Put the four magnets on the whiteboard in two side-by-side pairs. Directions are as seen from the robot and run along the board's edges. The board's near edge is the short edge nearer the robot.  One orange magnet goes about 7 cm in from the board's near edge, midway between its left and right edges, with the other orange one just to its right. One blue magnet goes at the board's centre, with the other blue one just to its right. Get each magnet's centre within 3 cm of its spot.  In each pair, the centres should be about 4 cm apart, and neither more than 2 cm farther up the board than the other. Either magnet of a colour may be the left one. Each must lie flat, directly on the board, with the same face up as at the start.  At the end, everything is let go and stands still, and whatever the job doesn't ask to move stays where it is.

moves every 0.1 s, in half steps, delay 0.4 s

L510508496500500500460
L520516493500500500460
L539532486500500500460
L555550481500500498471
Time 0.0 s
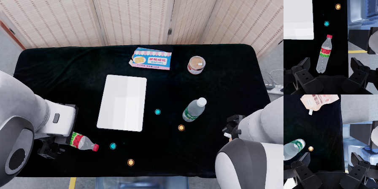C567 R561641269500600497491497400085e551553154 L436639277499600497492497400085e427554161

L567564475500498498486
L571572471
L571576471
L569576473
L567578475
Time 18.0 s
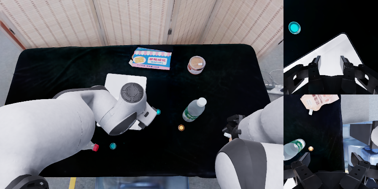C567 R561641269500600497491497400085e551553154 L489703312498600508436505423041e443560241

L551466484514558507500
L549470484514556507500
L553472486514556507500
L555474489514556507500
L556476493514556507500
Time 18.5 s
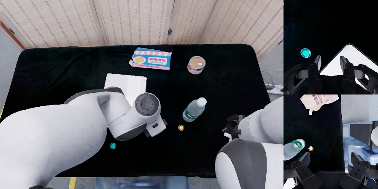C567 R561641269500600497491497400085e551553154 L501701308500599516414508450041e446560240

L560480497514556505500
L564482499514556505500
L568488501514556505500
L574494501514556507500
L578496502512556507500
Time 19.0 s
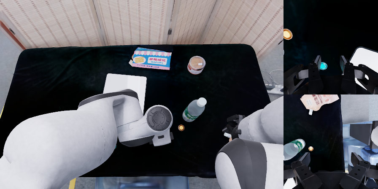C567 R561641269500600497491497400085e551553154 L512700303503597523402507483041e449560239

L582500504512554507500
L578500506512550505500
L566500509510540502500
L555500513510532502500
L545498516508526502500
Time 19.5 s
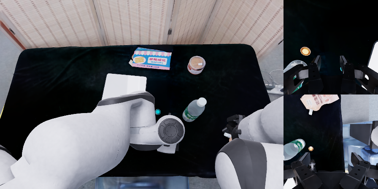C567 R561641269500600497491497400085e551553154 L526700299510596527402504521041e454562240

L539494518508520502500
L533492520506518500500
L527490519506514500500
L523490519506512500500
L523490519506510500500
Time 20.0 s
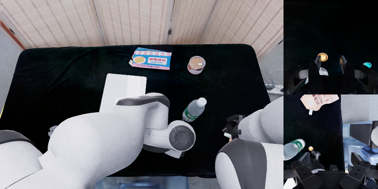C567 R561641269500600497491497400085e551553154 L535703296514595528408502539041e458565242

L523490519506508500500
L523490521506508500500
L517486521506506500500
L513484523506504500500
L509482524506504500500
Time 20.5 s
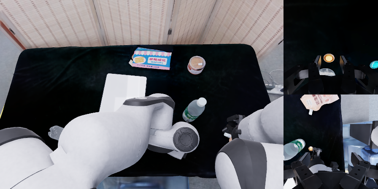C567 R561641269500600497491497400085e551553154 L539705296515595528410501544041e460567244

L507480524
L505480524
L505480524
L503482520
L501486514
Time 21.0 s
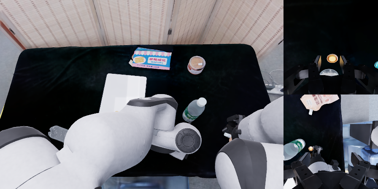C567 R561641269500600497491497400085e551553154 L541706295515595528411501546041e461568244

L498492506
L496496500
L494498498
L494498498
L494498498
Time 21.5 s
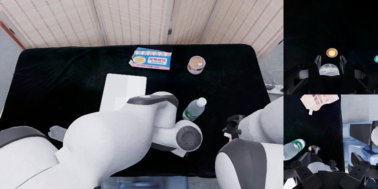C567 R561641269500600497491497400085e551553154 L542704298516594530412500547041e461568244

L496496498
L496496498
L496496498
L498496498
L498496498
L498496498
L500504502
L502514506
L504526510
L505538514
L509544514
L515548513
L522546511
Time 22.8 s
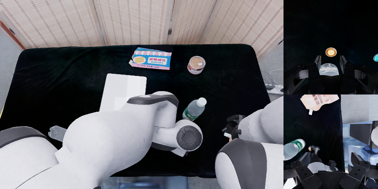C567 R561641269500600497491497400085e551553154 L542704299515594530412499547041e461568244

L526542511498496496500
L526536511498496494500
L524530509498496494500
L524526509498496494500
L522524507498496494500
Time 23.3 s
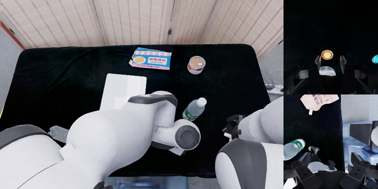C567 R561641269500600497491497400085e551553154 L540707300514594531412497548041e462570245

L522524507498496494500
L522524507498496494500
L520524505
L514520505
L508512502
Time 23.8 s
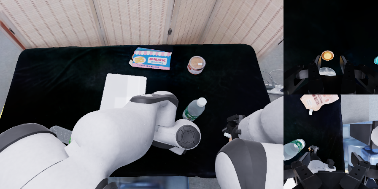C567 R561641269500600497491497400085e551553154 L541708301514594531412497548041e463572246

L502502502
L500496502500500500494
L500498502500502500494
L500498502500502500460
L500498500500502500464
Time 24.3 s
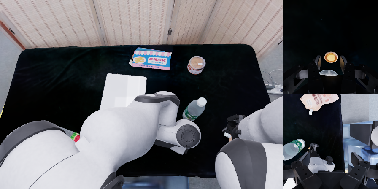C567 R561641269500600497491497400085e551553154 L543712301515594530411500546041e465574248

L498498500500502500465
L500496494500502500473
L500496494500502500473
L500496494500502500473
L500496496
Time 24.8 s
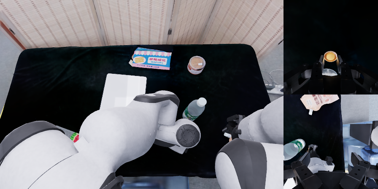C567 R561641269500600497491497400085e551553154 L543711302515594531411499546027e465574248

L498496496
L498496496
L498496496
L496486494
L492476490
L491462488
L487448483
L481440483
L473440483
L469450485
L467464486498498506490
L469474487498498506490
